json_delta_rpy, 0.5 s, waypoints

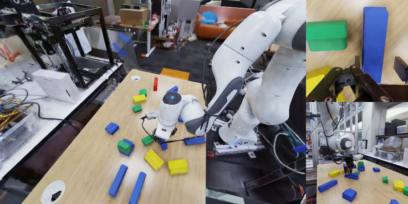R 426 142 32, 0 -1 -100, -82 -57 1, 58. Camera 452 489 696, 10 -69 -72, -98 -18 4

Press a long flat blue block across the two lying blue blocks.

{"arm": {"position": {"x": 6.5, "y": 1.9, "z": -14.3}, "rotation": {"roll": 0.6, "pitch": -0.4, "yaw": -0.3}, "grip": 0.65}}
